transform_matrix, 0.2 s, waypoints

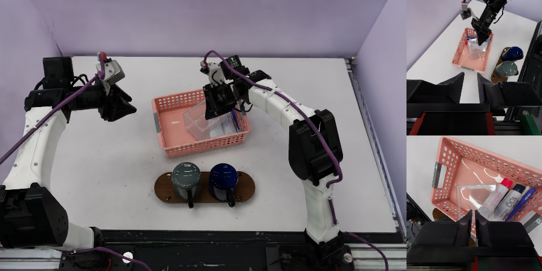R 422 -10 108, 27 59 -76, 59 -73 -35, 9. L 351 203 265, 43 -80 -41, -88 -47 0, 33. Camera -167 0 952, 52 1 -86, 0 -100 -1
right matrix: 0.758 0.594 0.269 0.422 0.360 -0.726 0.586 -0.010 0.543 -0.348 -0.764 0.108; gripper: 0.009
left matrix: 0.193 -0.880 0.433 0.351 -0.366 -0.474 -0.801 0.203 0.910 -0.004 -0.414 0.265; gripper: 0.033

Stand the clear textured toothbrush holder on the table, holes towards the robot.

right matrix: 0.711 0.613 0.343 0.422 0.402 -0.756 0.517 -0.010 0.576 -0.230 -0.784 0.187; gripper: 0.000
left matrix: 0.194 -0.880 0.433 0.351 -0.367 -0.475 -0.800 0.203 0.910 -0.003 -0.415 0.265; gripper: 0.034
